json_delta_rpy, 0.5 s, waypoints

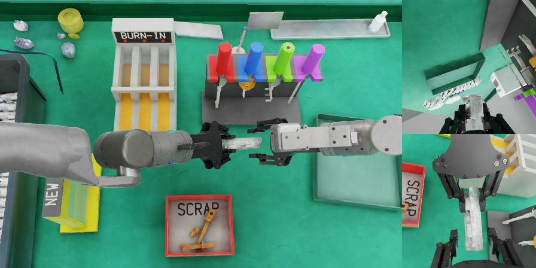R 395 -104 194, 21 73 -65, 94 4 35, 41. L 396 -55 188, 28 -69 -67, 94 4 35, 20. Camera 155 24 838, 38 -3 -93, -2 -100 2

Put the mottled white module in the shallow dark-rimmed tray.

{"right": {"position": {"x": 2.2, "y": 6.2, "z": -6.2}, "rotation": {"roll": -0.3, "pitch": 0.3, "yaw": -0.1}, "grip": 0.00}, "left": {"position": {"x": -0.3, "y": 0.5, "z": 0.0}, "rotation": {"roll": 0.0, "pitch": 0.0, "yaw": -0.1}, "grip": 0.00}}
